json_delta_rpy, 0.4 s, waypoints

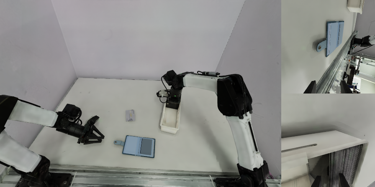R 467 -192 62, 39 -12 -91, 88 -22 41, 22. L 179 211 65, -6 -88 -47, -3 -47 88, 33. Camera -183 19 664, 76 0 -65, 2 -100 2

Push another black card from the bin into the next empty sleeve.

{"right": {"position": {"x": 7.4, "y": 1.8, "z": 2.9}, "rotation": {"roll": 0.5, "pitch": -1.4, "yaw": -0.5}, "grip": 0.24}, "left": {"position": {"x": 0.0, "y": 0.1, "z": -0.1}, "rotation": {"roll": 0.0, "pitch": -0.1, "yaw": -0.1}}}
